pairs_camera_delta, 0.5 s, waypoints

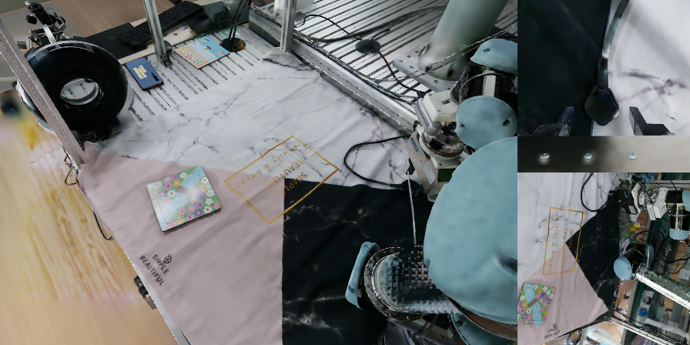R 398 26 832, -2 60 80, -5 -80 60, 61. Camera 696, 3 -60 -80

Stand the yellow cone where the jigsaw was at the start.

position x=-3 y=-16 z=-67 grip=+1
